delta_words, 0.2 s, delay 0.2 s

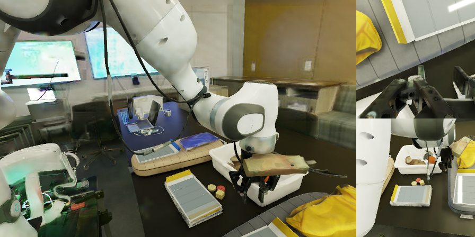R 199 402 434, 1 100 -1, -100 1 1, 45. Camera 546, -2 29 96, 100 7 0

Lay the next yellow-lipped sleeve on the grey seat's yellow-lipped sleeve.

R left 54 down 2 away 57 cw 13 tipleft 1 open 1
